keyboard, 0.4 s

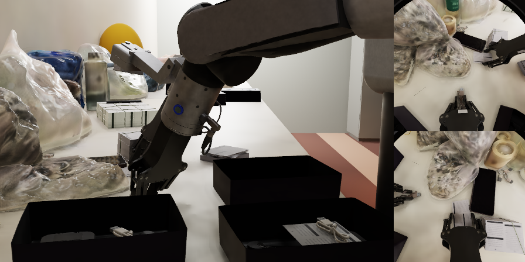R -103 213 854, -48 84 -26, -49 0 87, 58. L -75 215 663, -38 85 37, 70 0 72, 18. Camera 228, 0 18 98, 100 0 0

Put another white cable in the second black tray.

R> d5 r21 s4 x3 L> d14 r38 w3 e2 j1 x18
